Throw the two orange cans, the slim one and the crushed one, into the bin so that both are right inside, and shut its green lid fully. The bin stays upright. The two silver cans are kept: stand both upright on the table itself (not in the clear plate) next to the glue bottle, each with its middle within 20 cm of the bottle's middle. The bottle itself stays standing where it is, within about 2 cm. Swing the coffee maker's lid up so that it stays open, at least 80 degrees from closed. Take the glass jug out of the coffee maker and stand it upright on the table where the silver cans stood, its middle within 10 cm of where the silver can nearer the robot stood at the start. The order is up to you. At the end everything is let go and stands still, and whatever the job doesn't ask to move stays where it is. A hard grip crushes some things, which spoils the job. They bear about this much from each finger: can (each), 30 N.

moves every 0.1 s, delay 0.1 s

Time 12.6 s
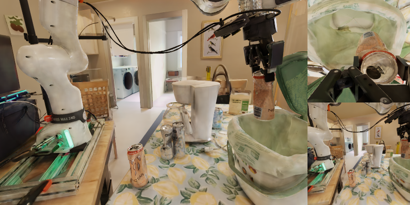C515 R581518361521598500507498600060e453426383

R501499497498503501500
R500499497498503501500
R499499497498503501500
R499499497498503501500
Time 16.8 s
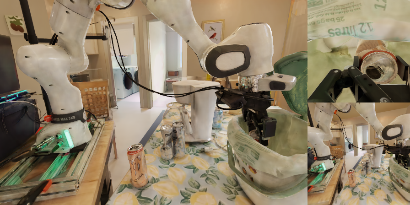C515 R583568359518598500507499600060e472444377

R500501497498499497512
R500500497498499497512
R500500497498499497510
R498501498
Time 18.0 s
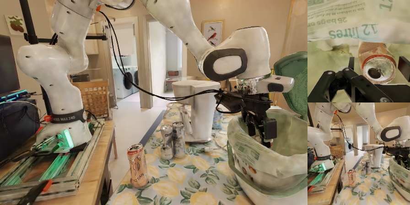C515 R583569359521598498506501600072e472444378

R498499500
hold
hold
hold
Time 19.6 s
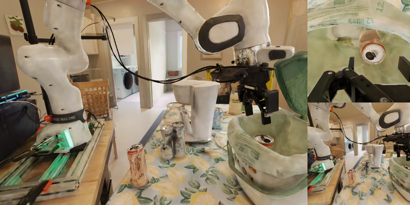C515 R579549358521598498496503600072e462434380

R445496506501483502500
R446497506501482502500
R448498506501482501500
R450499505500482500500
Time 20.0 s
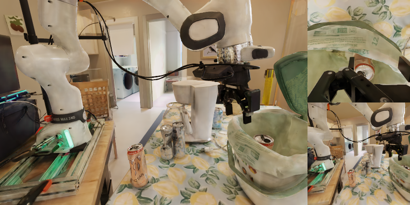C515 R562548359516599502477502597072e452426381

R451501505500482499500
R452502504499483498500
R453503504499483498500
R454503503499483498500
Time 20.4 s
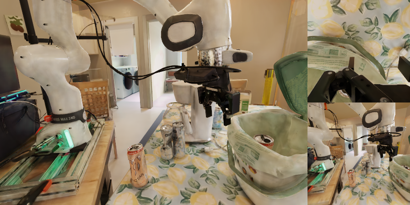C515 R547550360513599505459501591072e443422383

R455503503499483498500
R456502502499482498500
R457502502499482498500
R457502502499482498500
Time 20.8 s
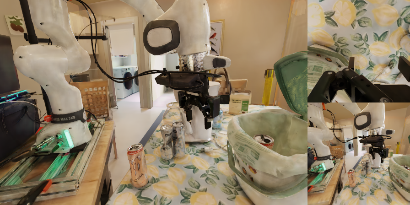C515 R532552361511599507444500583072e435419385

R458502501498483498500
R458502501498483498500
R458502500498483498500
R458501499498483498500
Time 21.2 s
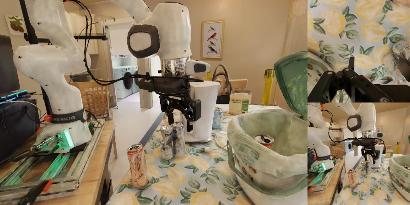C515 R518555362508599509430499571072e428416389

R458500498498483498500
R458500497498483497500
R459500497498483497500
R459500498498483497500
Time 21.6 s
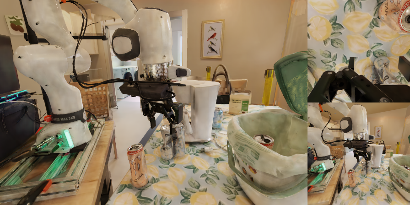C515 R505557363505599510419498559072e421415392

R474498498498488497500
R477498498498489497500
R481498498498489497500
R482499497498489497500
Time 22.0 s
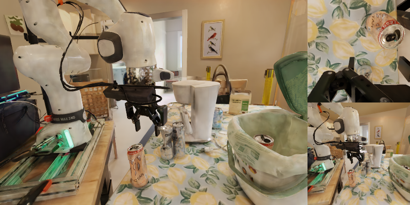C515 R492559363502599510411498546072e414414395

R489498497498492497500
R493498496497493497500
R496498496497494497500
R497499495497494497500
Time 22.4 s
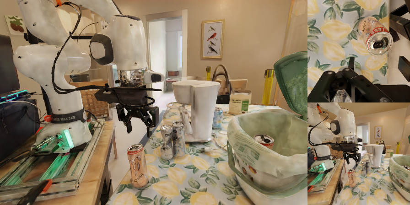C515 R486560364502599511408497539072e410414396

R498500495497494497500
R499500494497495497500
R500499495497495497500
R500499495497495498500
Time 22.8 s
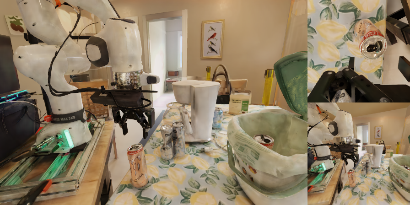C515 R482562364501599510406498534072e408414397

R501498495498495498500
R504497494498496497500
R507496494498497497500
R509495494497498497500
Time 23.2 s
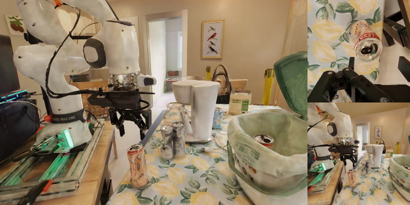C515 R479563364501599510405497531072e407415397

R510495494497499497500
R510495494497499497500
R510495494498499498500
R508495495
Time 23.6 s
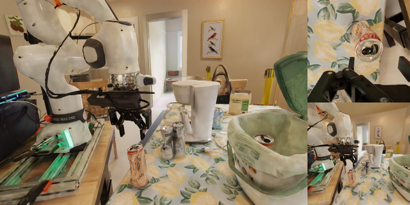C515 R479563364501600509405498530072e407415397

R506496497
R505497497
R504499498
R502500499
